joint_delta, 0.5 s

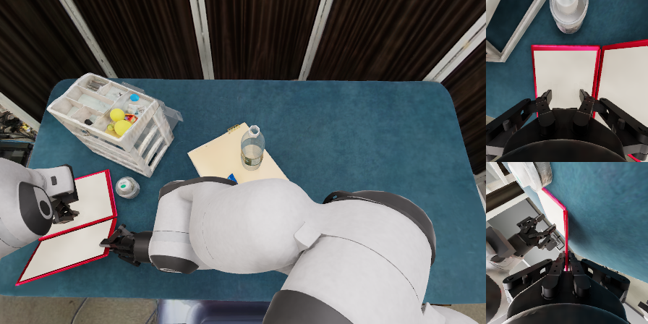R joints 15 39 37 -125 137 140 -99, 311 316 80, 8 94 -33, -64 -21 -74, 5. L joints 21 16 4 -144 -4 165 54, 434 456 41, 7 3 -100, -94 -32 -8, 60. Camera 237 -28 856, 35 -1 -93, -2 -100 0

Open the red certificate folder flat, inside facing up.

R493495500492497502511495 L542399444363419603577525
